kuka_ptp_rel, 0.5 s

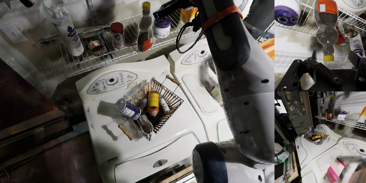R joints -3 7 -21 -74 42 112 -57, 692 -138 547, 67 36 -65, -48 88 0, 72. Camera 196 184 909, 45 -20 -87, -40 -91 0

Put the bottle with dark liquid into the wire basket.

PTP_REL {A1 1.96, A2 8.51, A3 0.65, A4 7.79, A5 1.30, A6 2.89, A7 2.73}
GRIP(65.6)
